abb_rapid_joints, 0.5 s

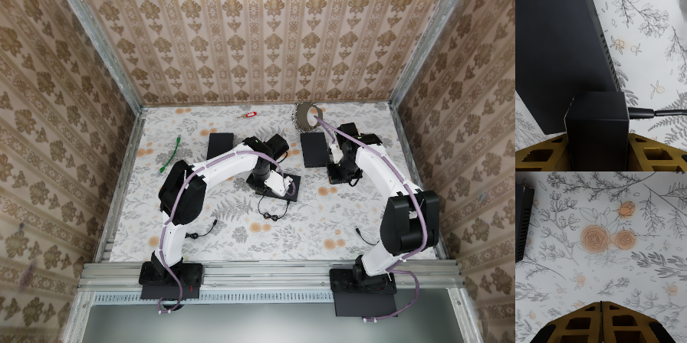R joints 10 93 72 -62 -4 1, 304 -232 123, 11 8 -99, 18 -98 -5, 0. L joints -48 118 96 -61 -3 74, 309 16 82, 12 -4 -99, -87 47 -13, 32. Camera -161 -9 975, 50 5 -86, 4 -100 -3
T_ROB_R: MoveAbsJ [9.6,92.7,72.2,-62.2,-3.6,1.3], vmax, fine, tool0;
T_ROB_R: g_MoveTo 0.0;
T_ROB_L: MoveAbsJ [-47.5,118.3,96.2,-60.6,-3.2,74.4], vmax, fine, tool0;
T_ROB_L: g_MoveTo 32.3;

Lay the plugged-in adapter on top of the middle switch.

T_ROB_L: MoveAbsJ [-49.4,131.1,117.3,-66.8,-1.2,96.5], vmax, fine, tool0;
T_ROB_L: g_MoveTo 20.4;
